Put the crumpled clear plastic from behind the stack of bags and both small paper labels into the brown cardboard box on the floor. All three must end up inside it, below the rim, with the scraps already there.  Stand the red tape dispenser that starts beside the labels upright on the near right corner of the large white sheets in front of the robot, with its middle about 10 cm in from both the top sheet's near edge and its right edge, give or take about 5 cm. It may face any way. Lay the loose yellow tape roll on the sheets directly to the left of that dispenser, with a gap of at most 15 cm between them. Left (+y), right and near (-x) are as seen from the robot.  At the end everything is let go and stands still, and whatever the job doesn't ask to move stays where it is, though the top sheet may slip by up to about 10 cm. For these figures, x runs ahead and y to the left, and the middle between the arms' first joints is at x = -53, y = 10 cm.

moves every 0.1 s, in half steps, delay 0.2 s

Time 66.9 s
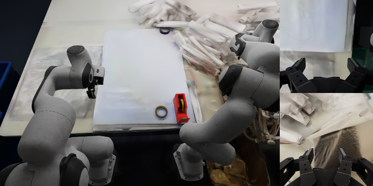C560 R679704435523595521589488455052e600618326 L435701370498600500503500400085e440615252

R536520569512474497500
R537532571509482501500
R539542571505490502500
R540546574503494503500
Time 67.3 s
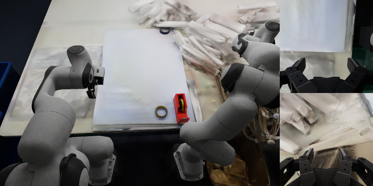C560 R686708443523593528593487466052e606623331 L435701370498600500503500400085e440615252

R539558575
R538566573
R533566567
R523548553
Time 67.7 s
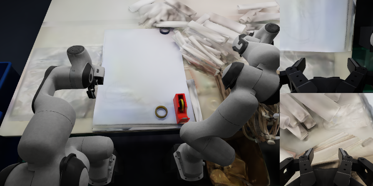C560 R692716451523593529594487468052e611631338 L435701370498600500503500400085e440615252

R519540546
R514530540
R510526535
R506524532
